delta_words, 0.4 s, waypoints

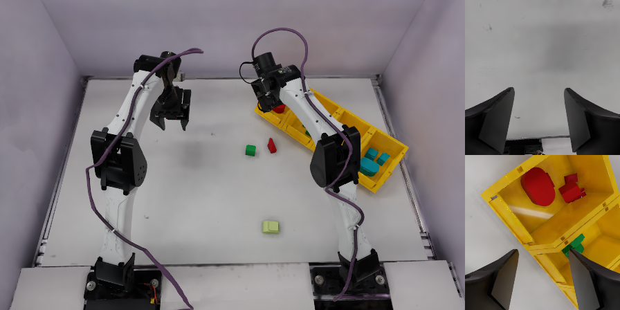R 158 823 682, 16 79 59, 90 -37 25, 58. L -173 818 586, 4 98 19, 100 -4 -4, 60. Camera 952, 1 86 51, 100 -1 0

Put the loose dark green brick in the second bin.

R left 82 down 18 near 104 tipnear 12 cw 28 tipleft 22 open 1 L right 0 tipaway 0 open 1
